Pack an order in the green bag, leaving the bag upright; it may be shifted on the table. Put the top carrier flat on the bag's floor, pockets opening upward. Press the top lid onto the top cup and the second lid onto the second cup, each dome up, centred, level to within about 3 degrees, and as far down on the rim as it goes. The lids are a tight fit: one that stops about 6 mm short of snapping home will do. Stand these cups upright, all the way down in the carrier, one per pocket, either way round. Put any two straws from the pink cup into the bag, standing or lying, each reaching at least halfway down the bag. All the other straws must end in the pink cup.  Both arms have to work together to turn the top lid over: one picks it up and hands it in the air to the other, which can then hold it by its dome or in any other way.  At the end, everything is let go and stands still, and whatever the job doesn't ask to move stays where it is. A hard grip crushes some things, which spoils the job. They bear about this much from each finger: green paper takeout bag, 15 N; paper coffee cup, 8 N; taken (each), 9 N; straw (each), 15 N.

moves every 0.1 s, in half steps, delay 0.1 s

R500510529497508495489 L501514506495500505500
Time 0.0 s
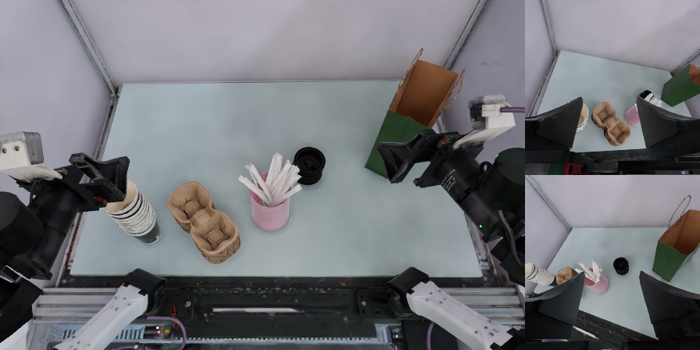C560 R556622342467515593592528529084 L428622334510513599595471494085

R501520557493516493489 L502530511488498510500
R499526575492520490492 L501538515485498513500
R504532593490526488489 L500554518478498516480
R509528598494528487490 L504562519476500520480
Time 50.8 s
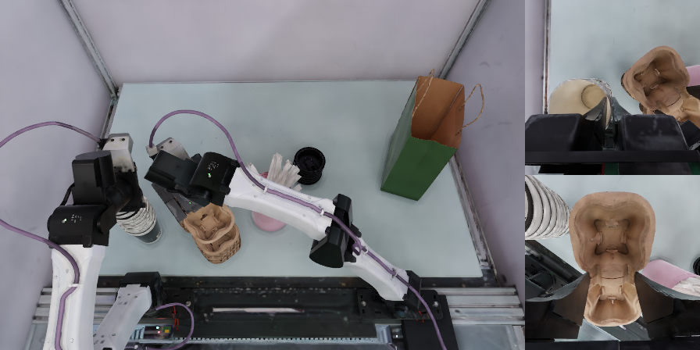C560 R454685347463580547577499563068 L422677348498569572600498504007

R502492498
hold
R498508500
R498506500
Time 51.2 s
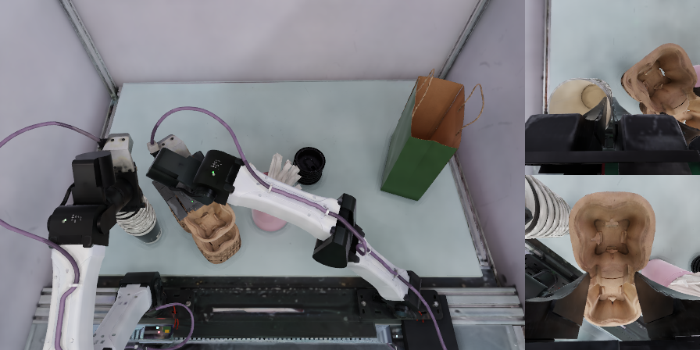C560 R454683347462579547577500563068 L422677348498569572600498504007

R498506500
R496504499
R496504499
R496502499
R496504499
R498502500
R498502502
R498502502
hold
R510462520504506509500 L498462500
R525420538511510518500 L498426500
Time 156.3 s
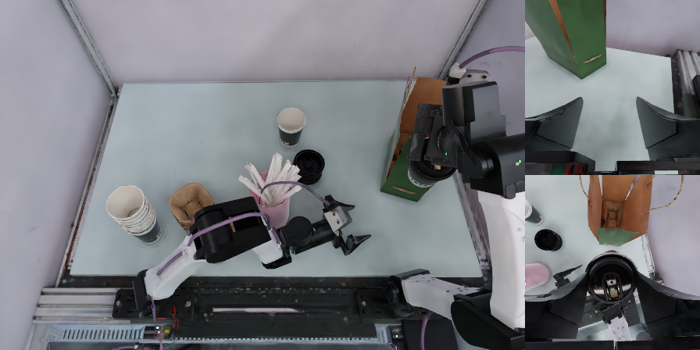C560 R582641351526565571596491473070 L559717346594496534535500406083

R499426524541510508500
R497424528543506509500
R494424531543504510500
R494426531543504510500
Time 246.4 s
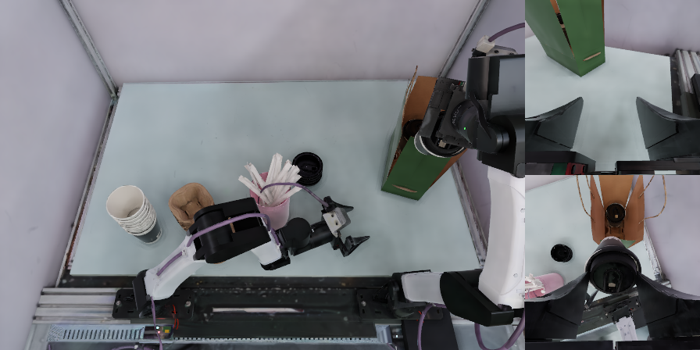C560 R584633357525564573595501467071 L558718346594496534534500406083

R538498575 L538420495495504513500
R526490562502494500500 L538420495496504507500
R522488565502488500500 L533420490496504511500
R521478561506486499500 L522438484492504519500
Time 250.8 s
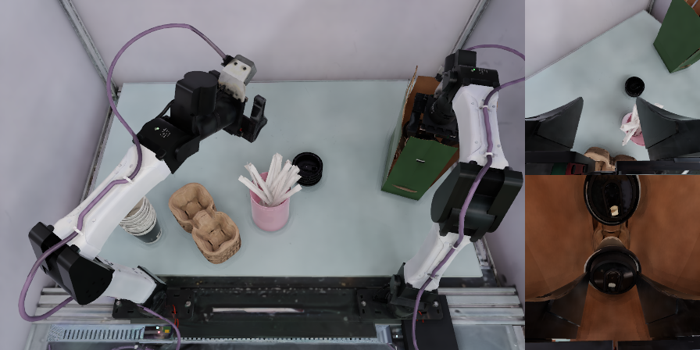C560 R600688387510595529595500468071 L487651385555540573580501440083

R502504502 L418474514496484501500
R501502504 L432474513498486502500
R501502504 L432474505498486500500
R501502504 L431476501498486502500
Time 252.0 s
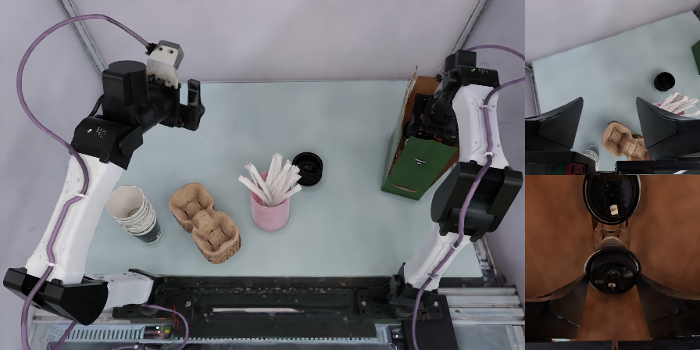C560 R600688387510595529595500468071 L452643384531545584594501465083

L421484476494482501500
L438484482496486499500
L442482476496486499500
L441488470494484499500
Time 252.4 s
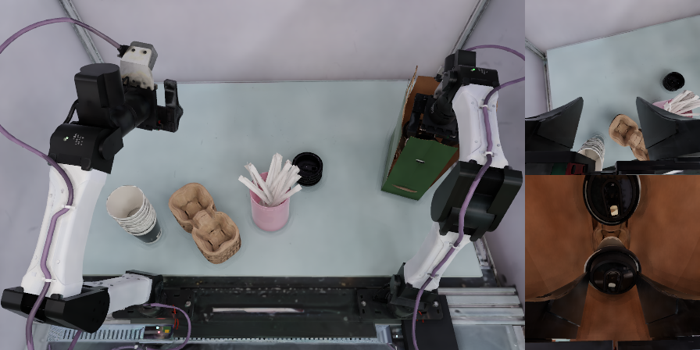C560 R600688387510595529595500468071 L440641381522546586597501475083

L426488463492480500500
L443488470494484499500
L446488463494484499500
L447492457492484498500
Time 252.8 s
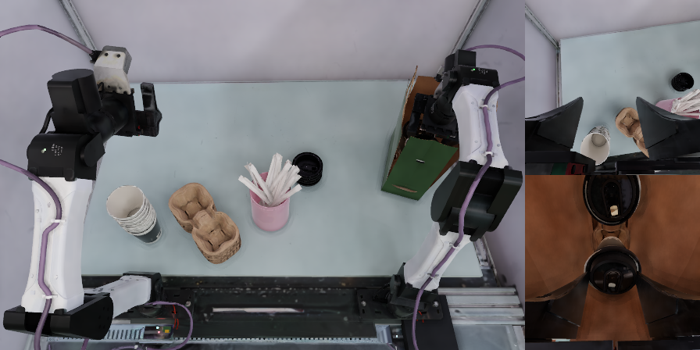C560 R600688387510595529595500468071 L430639375512548587599501486083

L438492453490480498500
L449492461492482498500
L463494462494486499500
L472500468492490498500
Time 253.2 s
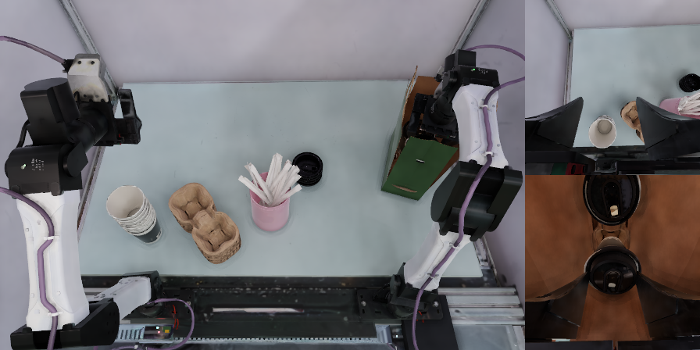C560 R600688387510595529595500468071 L421637367502550587600500497083

L473500470493490496500
L474498475495490497500
L481498482495492497500
L487498485496494497500
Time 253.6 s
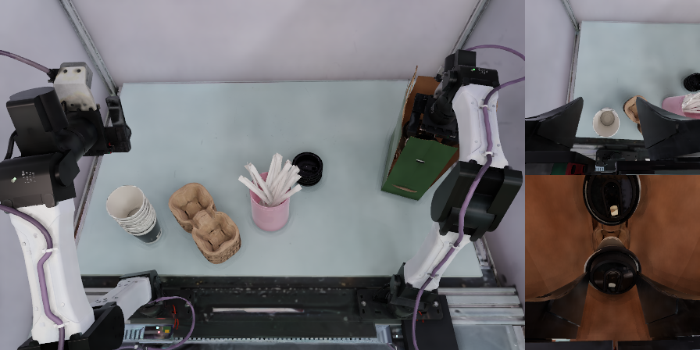C560 R600688387510595529595500468071 L417637361497552586600500504083

L487496491496496497500
L487496493496496497500
L487494493498496498500
L489494494498496498500
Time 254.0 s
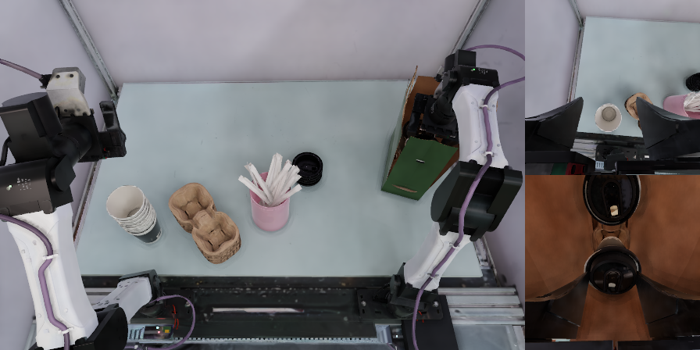C560 R600688387510595529595500468071 L414637358494553585600500508083

L492494498
L495496503
L498496508
L498496510
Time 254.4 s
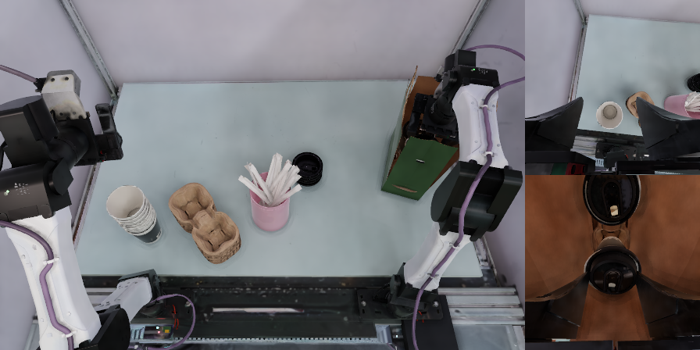C560 R600688387510595529595500468071 L413637356492553584600500510083

L500496510
L500496510
L500496512
L498500510
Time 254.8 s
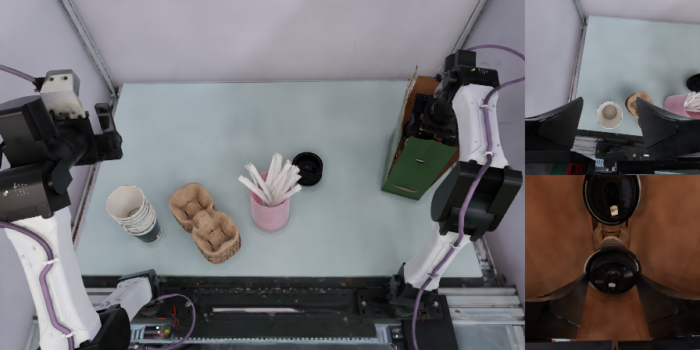C560 R600688387510595529595500468071 L414636356493552585600499509083

L498502508
L499502504
hold
hold
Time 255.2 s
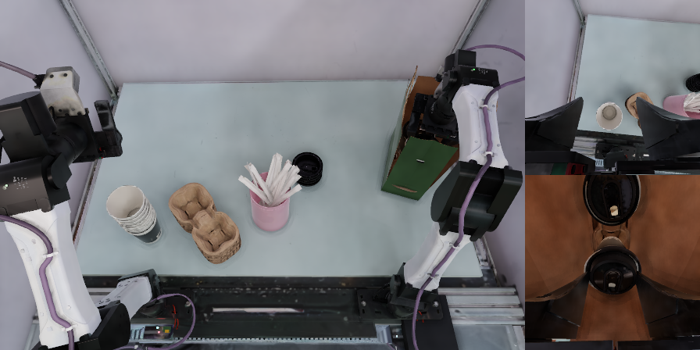C560 R600688388510595529595500468071 L413637358493553584600499509083

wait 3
R500510500
R500520500
R500530498
R499540494
R497540493
R499536496
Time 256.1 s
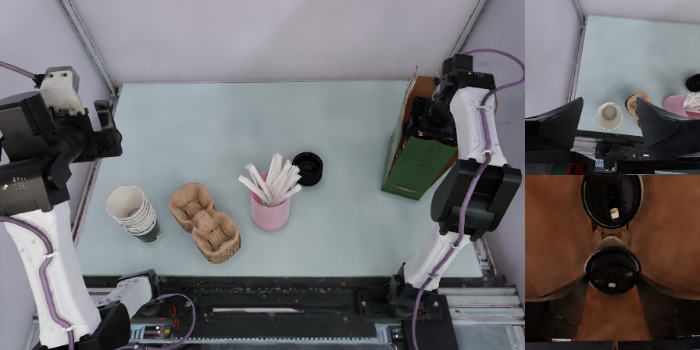C560 R600692388510595528595500468071 L413637358493553584600499509083

R499536496
R499534496
R499528496
R498518498
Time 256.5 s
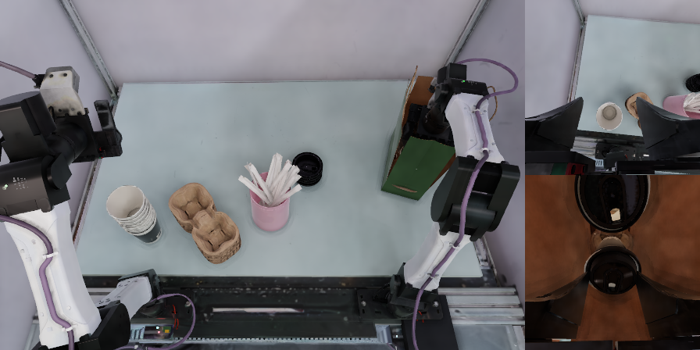C560 R600699388509596527595500467071 L413637358493553584600499509083

R499514496
R497514493
R498514491
R498514491
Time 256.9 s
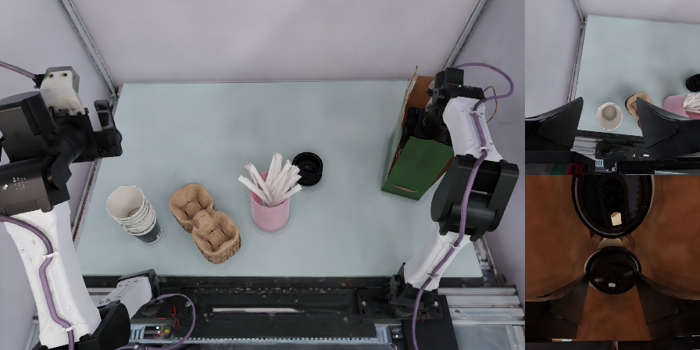C560 R601702388510596528595500467071 L413637358493553584600499509083

R498508491
R498502491
R498500491
R498500491
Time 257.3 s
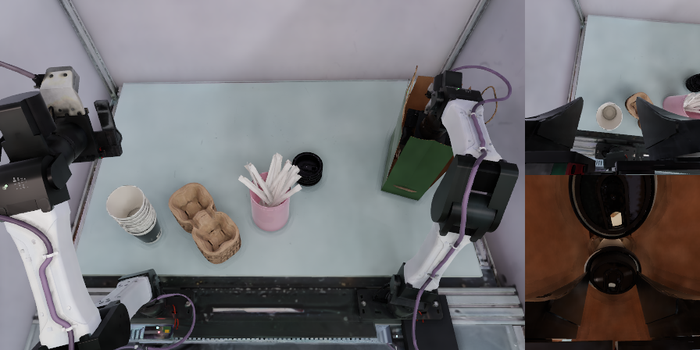C560 R601704388510595528595500467071 L413637358493553584600499509083

R498500491
R498500491
R499500494
R499500494
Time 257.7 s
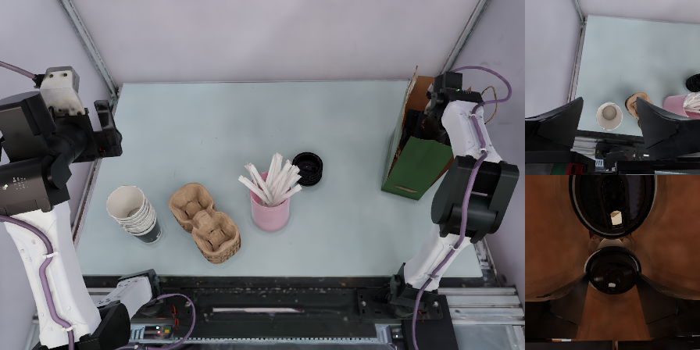C560 R600704388510595529595500467071 L413637358493553584600499509083

R499500496
R499500496
R499500496
R499500496
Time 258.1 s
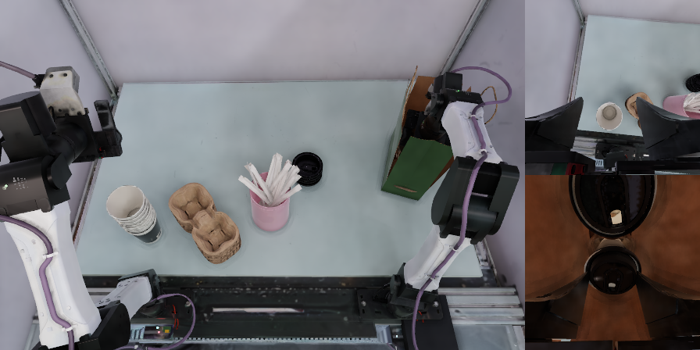C560 R600704388510595530595500467071 L413637358493553584600499509083

R499500496
R499500496
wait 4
R499502496
R499506494496500501500
R499504494496500501514
R499504496496500499507
R499504496498500500505
R500504500
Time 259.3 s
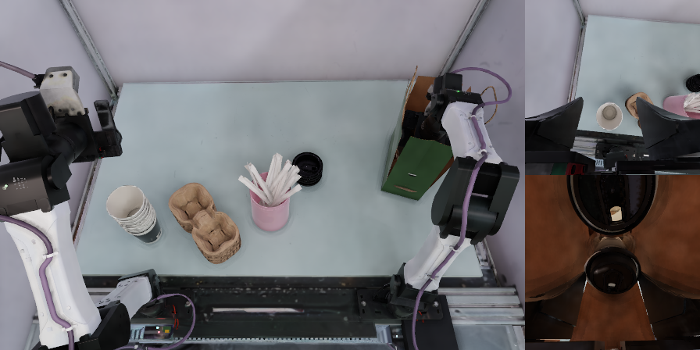C560 R600704387510595529594500467080 L413637358493553584600499509083

hold
hold
hold
R503466505
R503430505502500498500
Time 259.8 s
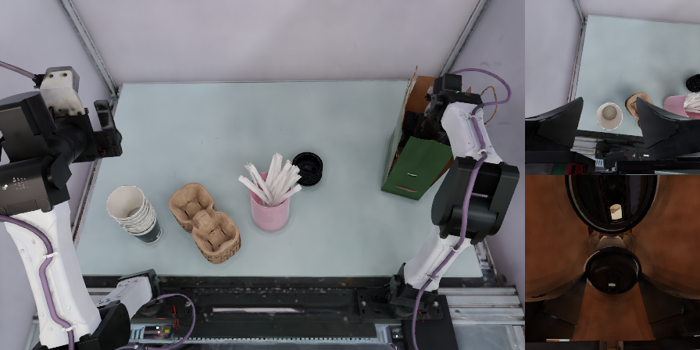C560 R600704387510596528594500467078 L413637358493553584600499509083

R503386507
R503358505504500499500
R501354494509500496495
R498364481509500496495
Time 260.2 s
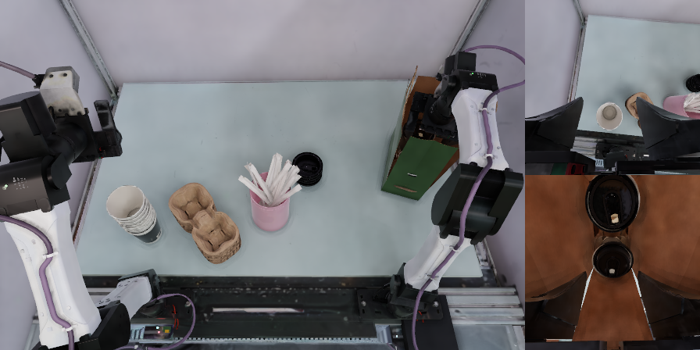C560 R601685390511593536594501467078 L413637358493553584600499509083

R494384470516500493494
R492384466527500489494
R488388457538500483495
R487380453549500481494
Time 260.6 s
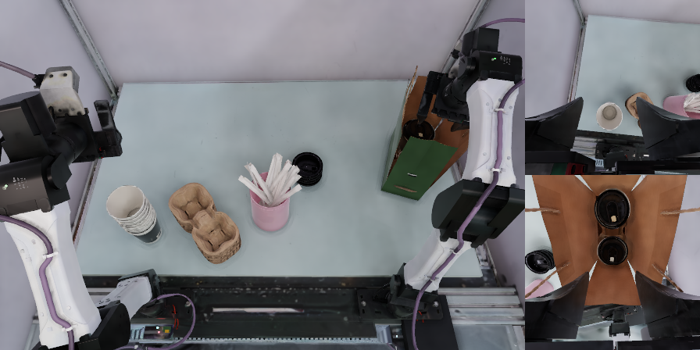C560 R600667387514588545595502467069 L413637358493553584600499509083

R485406452544500482494
R490436469536502485494
R496468487525502489495
R500488502516502491500
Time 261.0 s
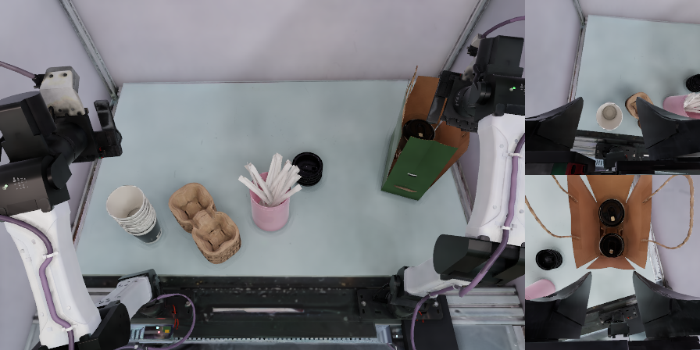C560 R597652375519576562595502468062 L413637358493553584600499509083

R502492509514502493500
R500486508514502493500
R500480508516502493500
R501478506516502493500
